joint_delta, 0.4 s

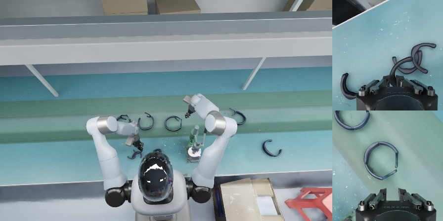R joints -99 -73 37 86 108 -26 -37, 567 -235 241, 18 13 -98, 78 -62 6, 25. L joints 110 79 -40 -107 25 -33 -6, 352 158 73, -18 -13 -98, 36 92 -18, 15. Camera -99 -34 1360, 55 -2 -84, -4 -100 0

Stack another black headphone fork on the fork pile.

R500500500500500500500501 L496508455462263577658485
